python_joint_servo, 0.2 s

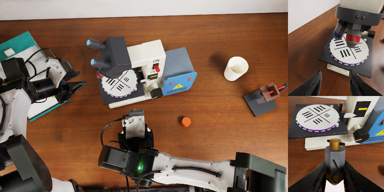R joints 74 99 59 -27 56 58, 233 54 142, 86 -1 -51, 3 -100 5, 24. L joints 21 95 64 -38 60 65, 370 233 181, 46 -76 -46, -84 -53 3, 42. Camera 24 44 888, 37 -3 -93, -4 -100 1
right.servo_j([1.288, 1.726, 1.032, -0.478, 0.973, 1.016])
right.gripper.move(0.024)
left.servo_j([0.375, 1.666, 1.120, -0.669, 1.048, 1.136])
left.gripper.move(0.042)

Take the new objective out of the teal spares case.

right.servo_j([1.248, 1.646, 1.072, -0.670, 0.746, 1.127])
right.gripper.move(0.014)
left.servo_j([0.401, 1.574, 0.984, -0.499, 0.891, 0.834])
